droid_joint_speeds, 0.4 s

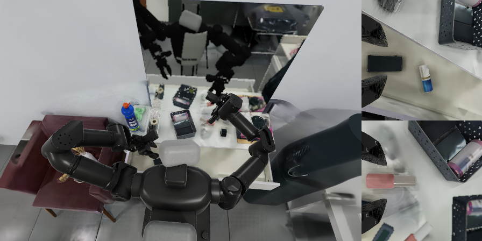R joints 101 -136 -116 -98 -9 70 79, 539 -190 59, 12 32 -94, 94 -35 0, 64. L joints 0 136 -3 -154 100 16 -4, 274 146 46, 22 -45 -86, -91 -40 -2, 52. Camera -194 -28 1129, 55 3 -84, 7 -100 1

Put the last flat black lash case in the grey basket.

[0.00, 0.00, 0.00, 0.00, 0.00, 0.00, 0.00, 0.31, -0.02, -0.01, -0.03, -0.02, 0.03, 0.01, 0.00, 0.44]
